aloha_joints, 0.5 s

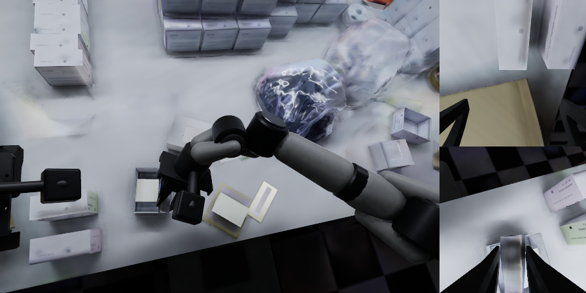R joints -30 -1 -50 -73 -22 -26 -83, 339 210 102, -49 49 -72, 40 86 31, 25. L joints -21 102 -25 -121 -3 13 -68, 371 439 174, 0 14 -99, -100 1 0, 89. Camera 295 210 608, 27 -24 -93, -18 -96 19
[-0.365, 1.786, -0.437, -2.120, -0.060, 0.219, -1.179, 0.99, -0.526, -0.025, -0.878, -1.270, -0.381, -0.458, -1.447, 0.28]

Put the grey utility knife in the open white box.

[-0.365, 1.786, -0.437, -2.120, -0.060, 0.219, -1.179, 1.00, -0.549, -0.020, -0.895, -1.225, -0.374, -0.493, -1.408, 0.00]
